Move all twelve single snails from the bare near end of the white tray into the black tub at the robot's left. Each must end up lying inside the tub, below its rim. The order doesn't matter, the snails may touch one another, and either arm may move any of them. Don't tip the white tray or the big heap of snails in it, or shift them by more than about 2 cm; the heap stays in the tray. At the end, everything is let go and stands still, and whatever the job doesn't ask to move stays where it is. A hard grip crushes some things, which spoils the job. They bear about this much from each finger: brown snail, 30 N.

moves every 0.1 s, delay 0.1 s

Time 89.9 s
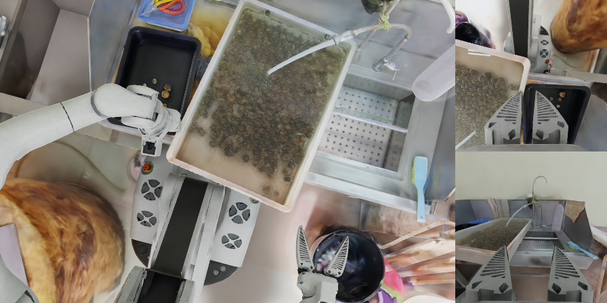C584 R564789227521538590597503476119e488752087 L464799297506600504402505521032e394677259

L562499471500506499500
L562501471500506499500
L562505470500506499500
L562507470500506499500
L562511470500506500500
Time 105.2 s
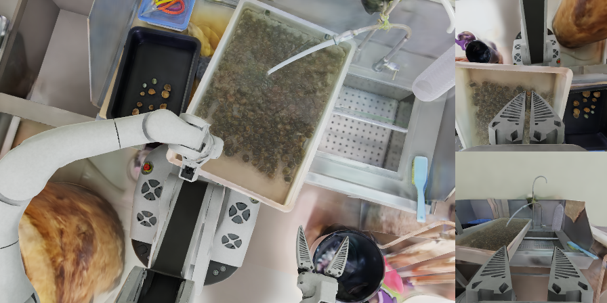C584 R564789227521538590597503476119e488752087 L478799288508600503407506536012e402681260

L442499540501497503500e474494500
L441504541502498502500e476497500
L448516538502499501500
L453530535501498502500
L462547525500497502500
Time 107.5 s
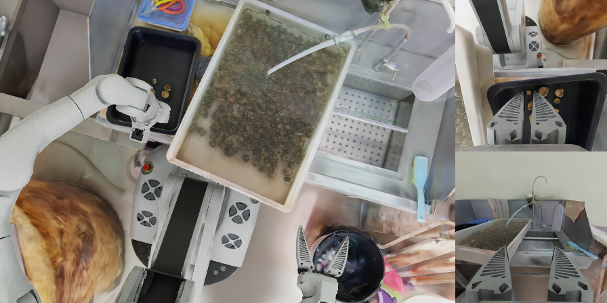C584 R564789227521538590597503476119e488752087 L442824313502600506405500531022e390693264

L501455496500500500540
L500442494500500500540
L498439487500500499540
L496441479501500499540
L496454479501499499531
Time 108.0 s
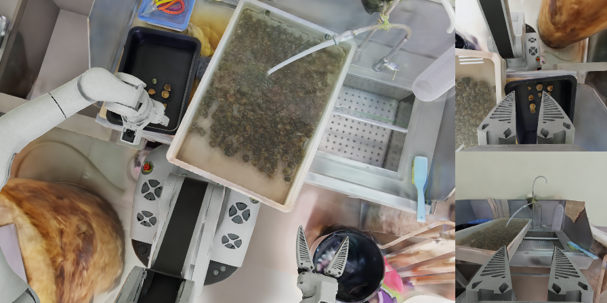C584 R564789227521538590597503476119e488752087 L440797305501600505405500532091e383681261

L497465482501499499514
L499482491
L501492498e500491496
L501498500e502495498
L504496500
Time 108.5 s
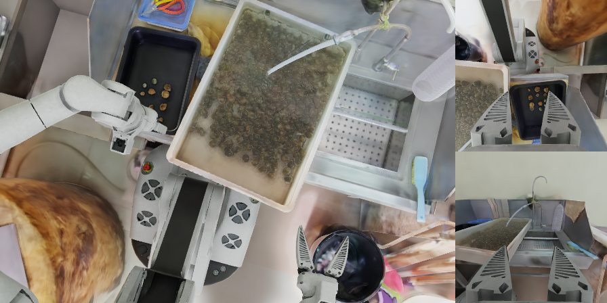C584 R564789227521538590597503476119e488752087 L438791302501600506405499531098e377674257

L504498499
L504498499
L503498500
L502499500
hold
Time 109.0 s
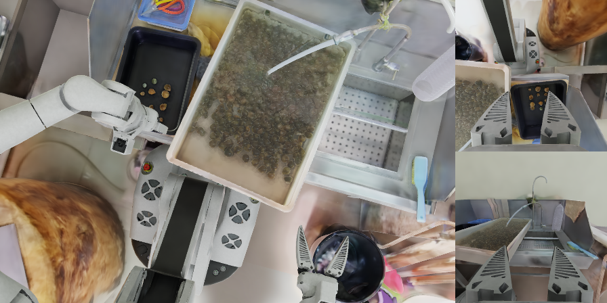C584 R564789227521538590597503476119e488752087 L439791302502600506405500531098e377673257

hold
hold
hold
hold
hold
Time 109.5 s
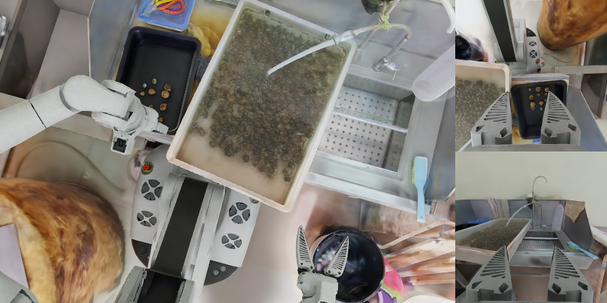C584 R564789227521538590597503476119e488752087 L439791302502600506405500531098e377673257

hold
hold
hold
hold
hold
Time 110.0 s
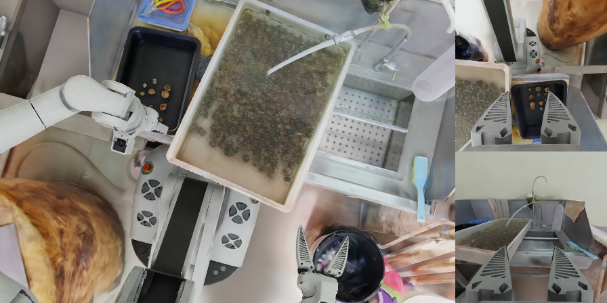C584 R564789227521538590597503476119e488752087 L439791302502600506405500531098e377673257

hold
hold
hold
hold
hold
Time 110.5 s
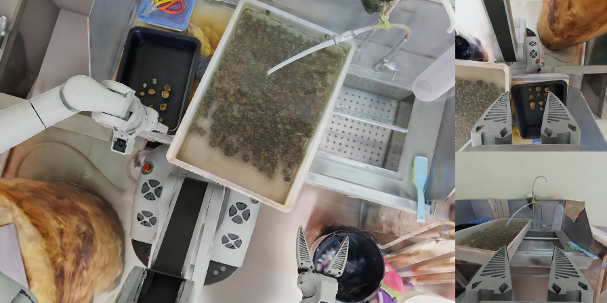C584 R564789227521538590597503476119e488752087 L439791302502600506405500531098e377673257

done
